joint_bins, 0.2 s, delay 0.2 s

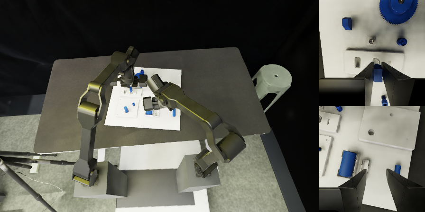R joints 34 86 62 -45 12 28, 299 -96 99, 40 3 -92, 6 -100 0, 30. L joints -24 133 118 -69 -2 -18, 438 64 54, 11 -1 -99, -11 -99 -1, 9. Camera -115 -49 865, 47 -3 -88, -8 -100 0

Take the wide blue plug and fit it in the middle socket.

126 129 130 123 126 128 89 128 130 129 128 127 130 0
